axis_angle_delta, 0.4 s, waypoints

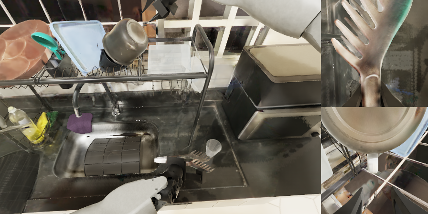R 780 97 581, 21 72 -66, 12 65 75, 35. L 419 -30 149, 65 -36 -67, -72 0 -70, 20. Base. Head 0 49. Camera 158 59 786, 66 -1 -75, -1 -100 0

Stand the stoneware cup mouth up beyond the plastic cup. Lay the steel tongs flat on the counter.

right position: 0.0 0.0 0.0; gripper: 3.6
left position: -1.9 -3.9 -2.8; rotation: 0.64 -0.49 -0.59 6.2; gripper: 0.0
base: 0.0 0.0 0.0
